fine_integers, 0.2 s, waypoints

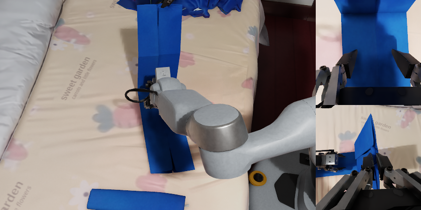R 595 -110 378, 55 21 -81, 45 -89 7, 9. L 556 23 56, 27 -51 -82, -89 -46 -1, 66. Camera 275 777 1005, 23 -60 -76, -93 -36 0
59473,-10978,37824,-28327,-7077,-9426,950,55578,2269,5587,23353,-14212,7464,6632

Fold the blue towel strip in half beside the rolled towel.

58106,-8176,38317,-28155,-6895,-9297,0,55195,4264,7297,23406,-13939,7665,7283
